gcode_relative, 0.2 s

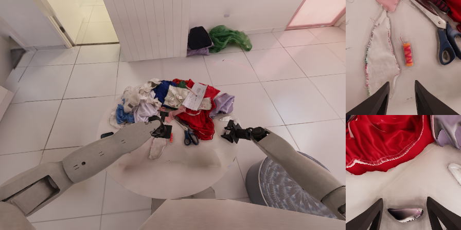R 487 -256 14, 36 59 -72, 85 -53 -1, 58. L 438 118 130, 19 -15 -97, -19 -98 11, 35. Base. Head 0 62. Camera 162 60 866, 47 2 -88, 0 -100 -2

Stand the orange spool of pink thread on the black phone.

T1 G91 G1 X0.0 Y0.2 Z2.1 A-0.1 B0.1 C0.0 S59.6
T2 G91 G1 X-1.0 Y-16.4 Z9.1 A-0.5 B3.2 C0.1 S35.1
